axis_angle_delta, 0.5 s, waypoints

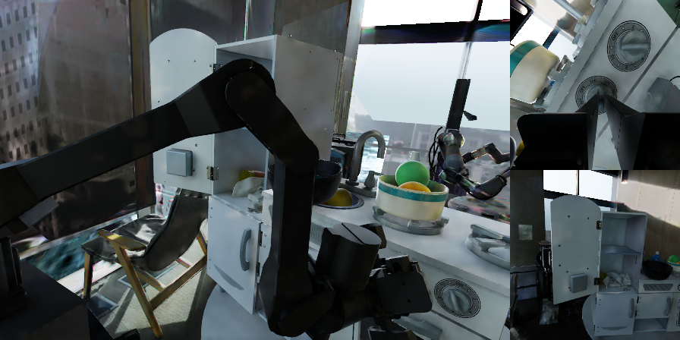R 408 -374 403, 89 -43 -14, -34 -45 -83, 7. Camera -73 -353 674, 85 47 -24, 50 -86 6

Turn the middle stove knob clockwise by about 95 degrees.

position: 0.1 0.1 0.0; rotation: 0.89 -0.43 -0.13 47.0; gripper: 0.4
